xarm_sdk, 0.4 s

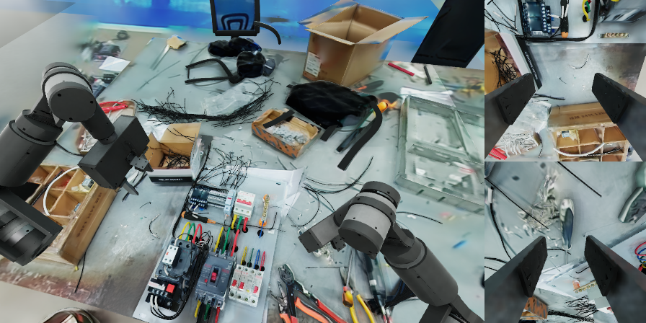R 378 -205 81, 14 7 -99, -51 86 -1, 41. L 495 280 191, -2 -9 -100, -96 27 0, 70. Base. Head 0 52. Camera 151 2 718, 61 0 -79, 0 -100 0
right.set_servo_cartesian([377.6, -204.6, 81.2, -179.1, 8.8, -148.9])
right.set_gripper_position(404)
left.set_servo_cartesian([494.9, 280.2, 190.8, 180.0, -5.1, -105.5])
left.set_gripper_position(688)
base.move(0.0, 0.0, 0.0)
head.move(0.0, 51.9)

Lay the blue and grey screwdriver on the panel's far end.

right.set_servo_cartesian([379.9, -200.8, 77.9, -179.8, 10.9, -148.6])
right.set_gripper_position(397)
head.move(0.0, 51.7)
